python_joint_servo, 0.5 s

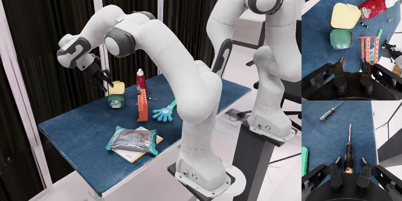R joints 74 16 -27 -149 -32 136 109, 290 -74 35, 11 -58 -81, -98 -19 1, 52. L joints 26 44 -18 -78 -11 92 7, 611 299 148, -37 -47 -80, -50 -63 59, 40. Camera -463 809 735, 69 -52 -50, -60 -80 0
right.servo_j([1.288, 0.282, -0.465, -2.601, -0.553, 2.374, 1.899])
right.gripper.move(0.052)
left.servo_j([0.456, 0.774, -0.317, -1.358, -0.190, 1.614, 0.119])
left.gripper.move(0.040)

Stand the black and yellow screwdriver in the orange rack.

right.servo_j([1.264, 0.313, -0.447, -2.582, -0.557, 2.391, 1.909])
